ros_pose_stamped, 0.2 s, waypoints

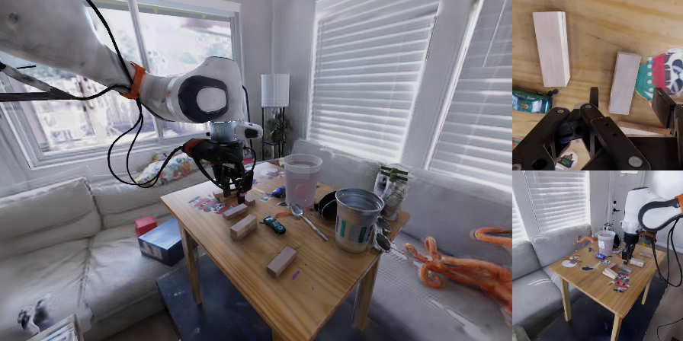R 516 35 61, 1 -2 -100, -7 100 -2, 55. Camera 201 -384 356, 64 66 -38, 71 -70 -2
pose: {position: {x: 0.5155, y: 0.0346, z: 0.0607}, orientation: {x: -0.033, y: 0.999, z: -0.011, w: 0.007}}
gripper: {position: 0.0552}

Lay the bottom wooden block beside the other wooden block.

pose: {position: {x: 0.5138, y: 0.0406, z: 0.0613}, orientation: {x: -0.032, y: 1.000, z: -0.001, w: 0.001}}
gripper: {position: 0.0554}
